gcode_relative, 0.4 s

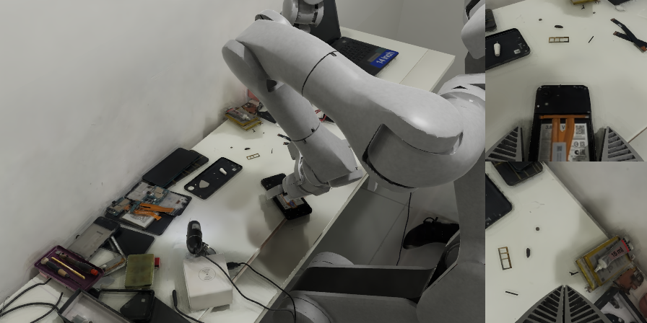R 566 -278 114, 32 -4 -95, 68 -69 26, 0. L 385 -103 21, 54 -36 -77, -55 -83 0, 88. Camera -79 780 926, 43 -64 -63, -83 -55 -1

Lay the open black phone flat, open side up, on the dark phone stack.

T2 G91 G1 X1.3 Y0.1 Z0.6 A-0.2 B-0.1 C0.0 S67.8
